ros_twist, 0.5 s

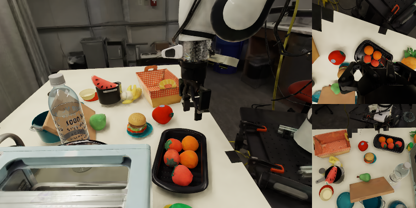R 414 87 133, -5 11 -99, -56 82 12, 66. Camera 398 568 439, 23 -84 -50, -97 -25 -2

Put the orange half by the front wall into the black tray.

twist: {linear: {x: 0.000, y: -0.001, z: -0.001}, angular: {x: -0.01, y: 0.00, z: 0.01}}
gripper: {position: 0.066}
